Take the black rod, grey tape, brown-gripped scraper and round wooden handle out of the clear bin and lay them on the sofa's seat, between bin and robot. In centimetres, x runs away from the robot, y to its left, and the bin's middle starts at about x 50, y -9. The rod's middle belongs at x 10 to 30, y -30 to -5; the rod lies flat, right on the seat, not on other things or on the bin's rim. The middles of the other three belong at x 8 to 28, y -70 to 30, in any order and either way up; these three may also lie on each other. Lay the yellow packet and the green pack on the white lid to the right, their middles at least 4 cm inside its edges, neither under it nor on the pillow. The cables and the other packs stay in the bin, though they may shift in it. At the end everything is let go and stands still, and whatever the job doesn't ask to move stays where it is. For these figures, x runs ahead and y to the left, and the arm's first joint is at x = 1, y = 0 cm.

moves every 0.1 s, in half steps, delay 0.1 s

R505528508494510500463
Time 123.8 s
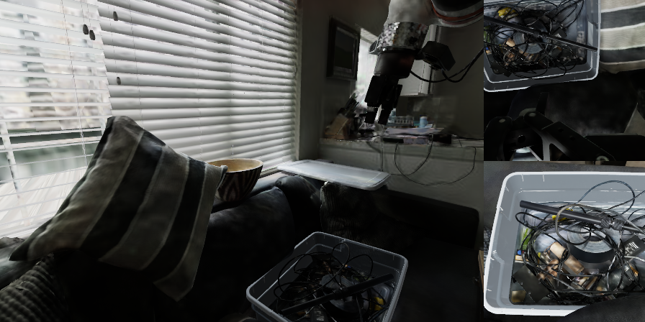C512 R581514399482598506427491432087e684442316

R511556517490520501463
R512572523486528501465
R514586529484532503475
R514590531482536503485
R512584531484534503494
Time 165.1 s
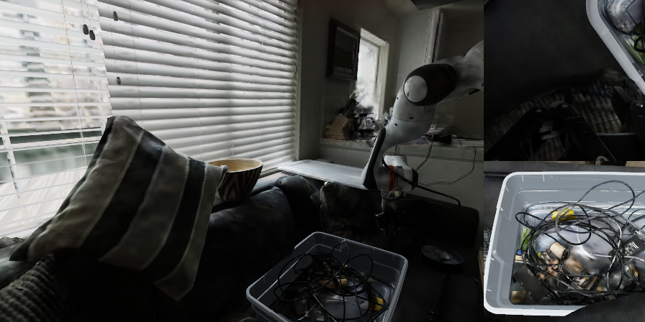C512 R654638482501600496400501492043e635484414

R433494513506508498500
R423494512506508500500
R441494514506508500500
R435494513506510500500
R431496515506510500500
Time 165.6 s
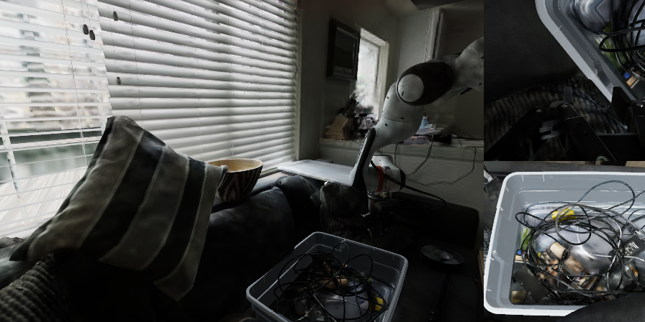C512 R640638481502600496400501491043e628484411

R419496516506510500500
R435496517506510500500
R430496519506508500500
R426498523506508500500
R418498526506508500500
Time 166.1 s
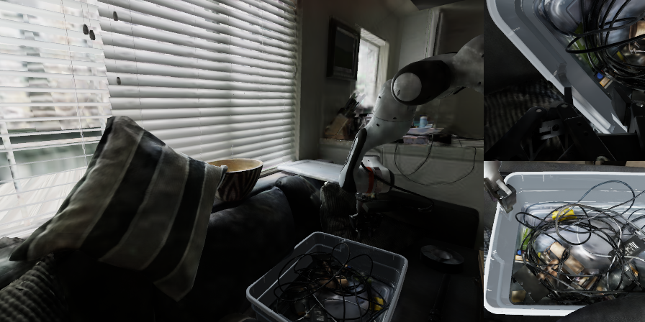C512 R626637479502600497400501492043e622483408

R434498527506508500500
R430500525504508500500
R426504525504508500500
R416506526502508500500
R434508525502508500500
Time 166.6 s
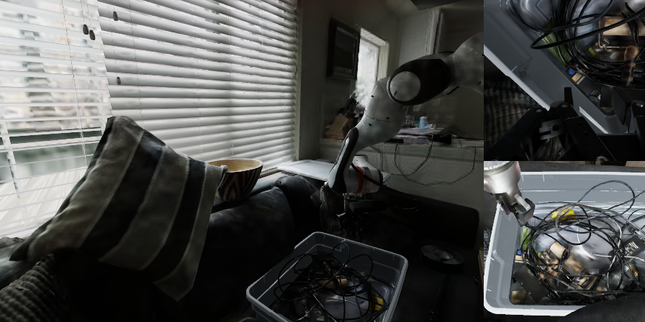C512 R611636479501600499400501492043e616484405

R430514525502508500500
R428520525502508498500
R426524525500508498500
R430544525500506498500
R442562526500506498500
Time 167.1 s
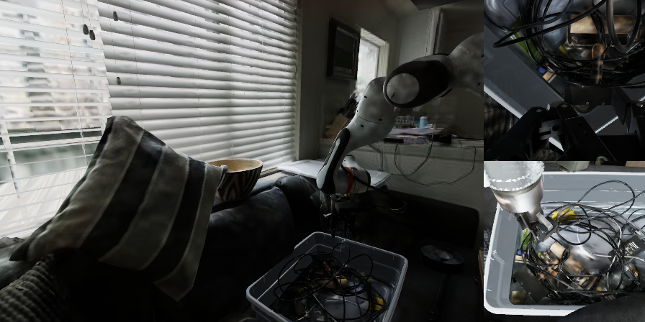C512 R595636478499600499400499492043e610486402

R462566529502506498500
R480570531500506498500
R490566531502508498500
R494560532502508500500
R494552532502508500500
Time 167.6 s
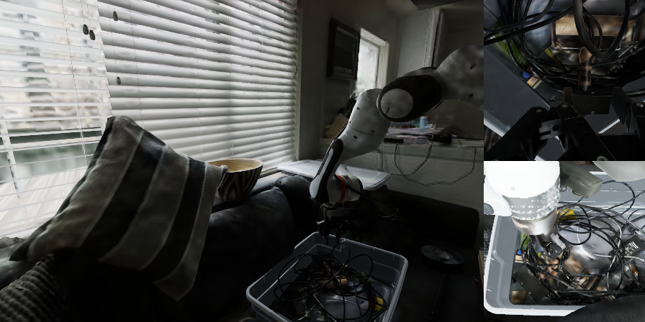C512 R591645478501600499400501492043e607494403

R492546531502508502500
R492542531504508502500
R492538529504508502500
R492538529504508502500
R492538529504508502500e511544519
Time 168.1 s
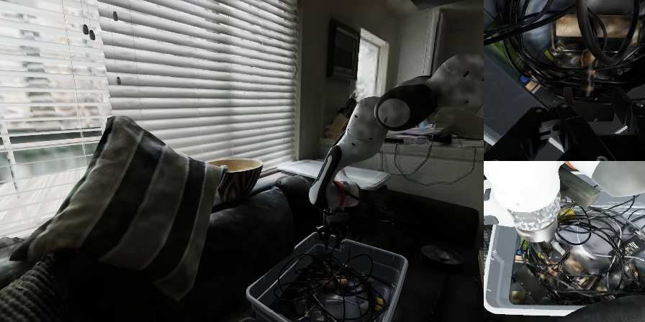C512 R591649478501600498400501492043e607498404

R492534529504508502500e513540519
R494528532504508502500
R496522534504508502500
R496518534506506502500
R496518530506506502500
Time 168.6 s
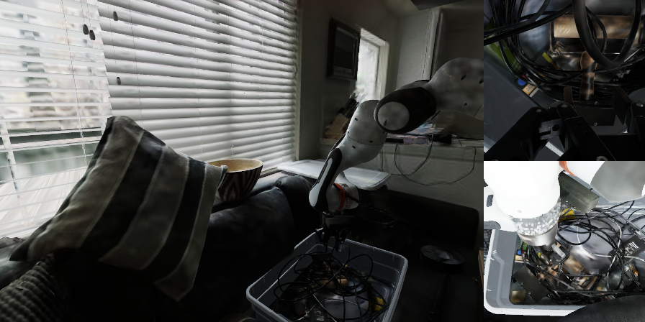C512 R591652478501600497400501492043e607500405

R496518528506506502500
R496516526504506500500
R497512520
R497506514
R495500508
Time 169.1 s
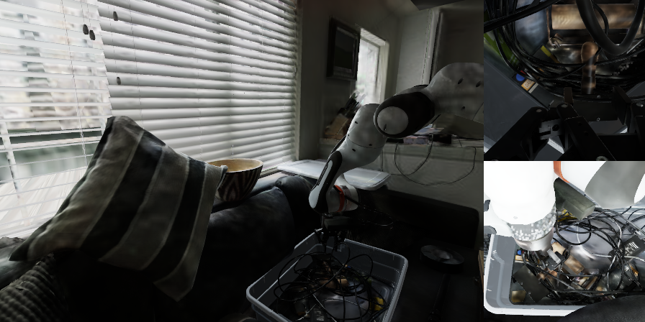C512 R591654481500600499400500495043e608503406

R498498502
R500496498
R502496496
R504496496
R504496496
R504496496
R502496496
R502496496
R502496496
R500522496500502500500
R496550498500504500500
R492576499500508500500
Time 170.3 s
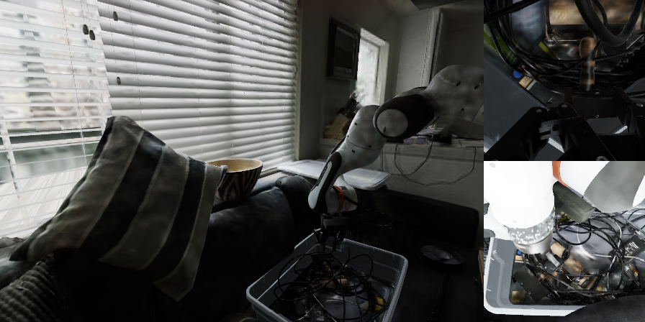C512 R590655482500600500400500496043e608505406

R486594503500510500500
R481580509500508502500
R479576511502506502500
R479566513502504504500
R481552513502504504500
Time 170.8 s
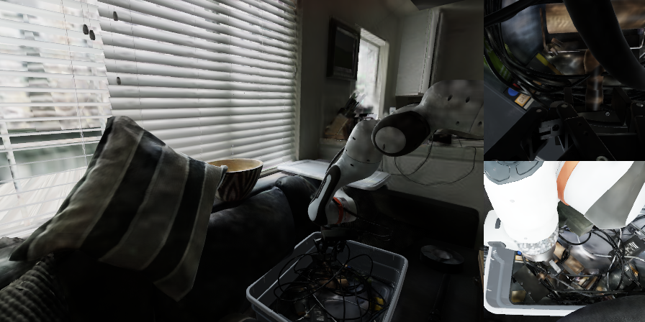C512 R591668481502600499400502500043e608516407

R483548513
R485544511
R489540511
R491532511
R491528509
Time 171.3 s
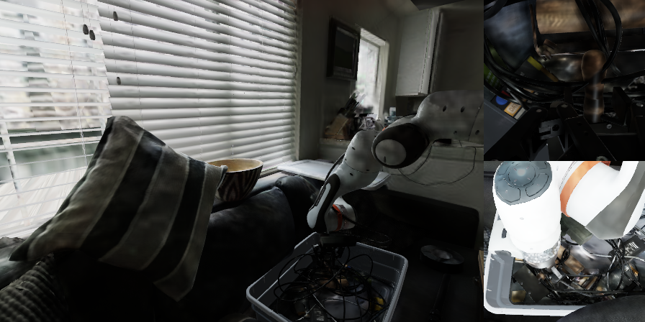C512 R590674481502600500400502500043e608523407

R491528509
R489528507
R489530507
R492530505
R492524505
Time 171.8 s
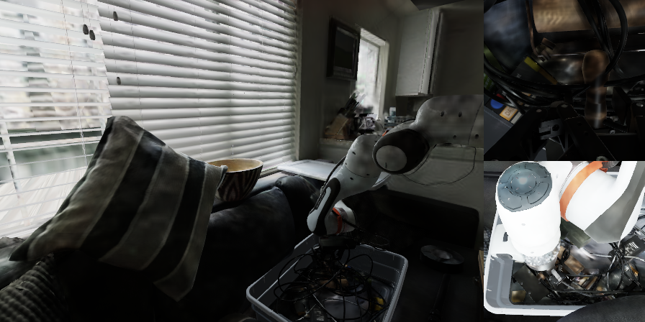C512 R589676482502600500400502500043e609526407

R492518505
R492514505
R492510505
R494508504498502504460
R496506502498502504460
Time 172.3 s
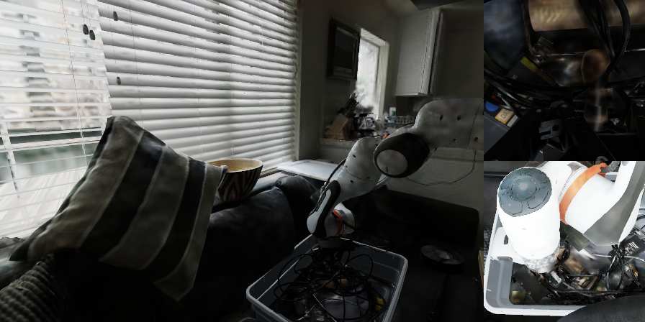C512 R589678482501600500400501500042e609528407

R496504500498502502460
R496502498500500502468
R496500498500500500477
R498500498500500500477
R498500498500500500477e506496504
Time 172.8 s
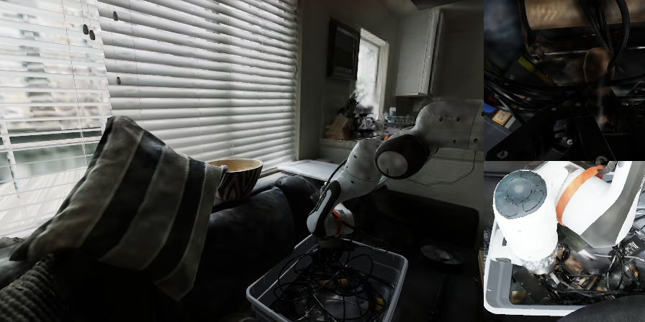C512 R589679483500600499400500501023e610529407

hold
hold
hold
hold
hold
hold
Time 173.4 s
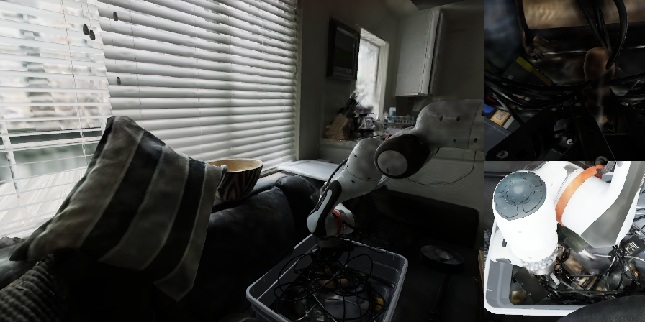C512 R588679483500600499400500501023e611529408

hold
hold
hold
hold
R500476496
R500454496
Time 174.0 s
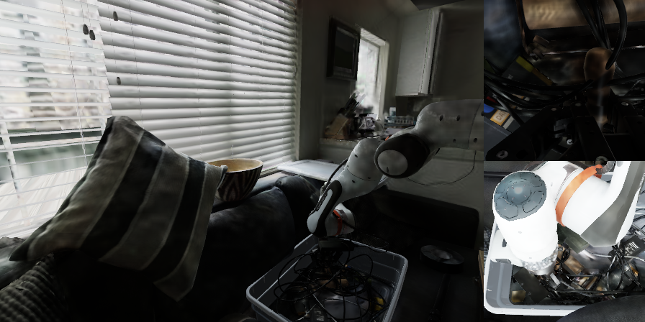C512 R588679483500600499400500501023e611527408

R504416494500502500490
R510382495500504500490
R517346493500506498490
R521324485500510498490
R521358481500508498490
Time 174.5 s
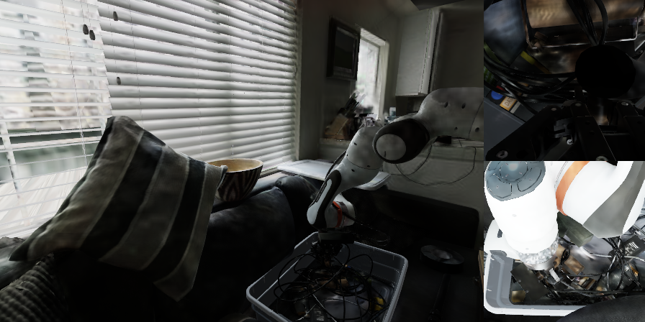C512 R588668483499600500400499504023e610518408

R530358476498510498490
R538358473498512496490
R558362474498516496490
R572364475498520498490
R588386474498522500490
